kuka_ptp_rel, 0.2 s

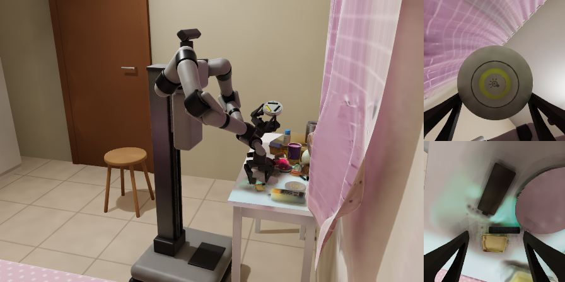R joints -49 41 -82 -102 -28 24 -60, 412 -99 27, -1 -1 -100, 82 57 -1, 73. L joints -4 51 -56 -113 122 -14 -94, 403 87 299, 38 -16 91, -72 56 40, 88. Torso joints 627. Base. Camera 729 -1481 728, -34 88 -34, 93 36 0

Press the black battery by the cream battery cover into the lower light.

R: PTP_REL {A1 0.49, A2 -0.39, A3 0.00, A4 0.66, A5 -0.25, A6 -0.17, A7 0.28}
R: GRIP(73.3)
L: GRIP(70.0)
